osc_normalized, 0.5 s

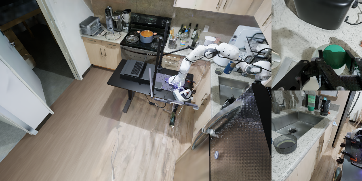R 695 -318 279, 21 -53 -82, -93 -36 -1, 42. Camera -202 -1420 1326, -19 61 -77, 95 30 0

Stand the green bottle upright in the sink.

[0.000, 0.000, 0.001, 0.000, 0.000, 0.000, 0.94]
